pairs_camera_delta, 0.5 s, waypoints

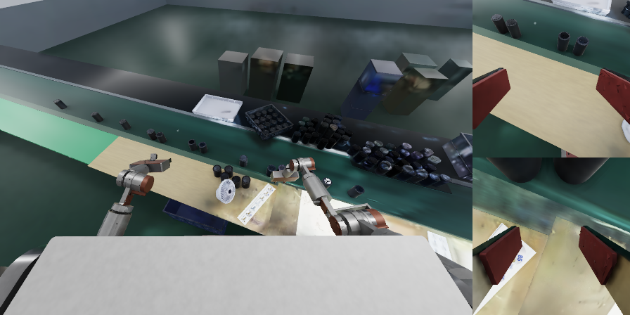R 298 165 1054, 2 42 91, 100 -2 -1, 56. L -421 19 866, -1 -20 98, 100 -4 0, 84. Base. Camera 1006, 0 -59 -81

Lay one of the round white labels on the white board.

R: position x=-60 y=+39 z=+6 rotation rx=+1.1 ry=-0.5 rz=+0.9 grip=-1 | L: position x=+0 y=+0 z=+0 rotation rx=+0.0 ry=+0.1 rz=+0.0 | base forward=+0 left=+0 turn_left=+0.0
